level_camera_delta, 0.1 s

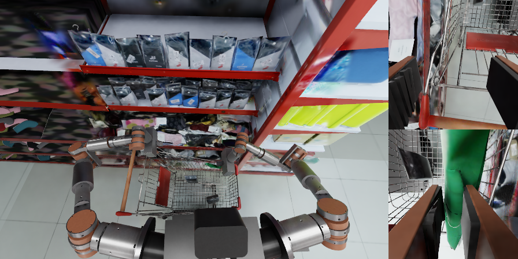R 178 1096 323, -18 98 -4, 0 4 100, 12. L -226 968 406, 9 99 11, 4 10 -99, 49. Camera 1538, 0 88 48, 100 0 0

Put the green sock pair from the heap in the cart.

R482597495497506496488 L500500500500500500501
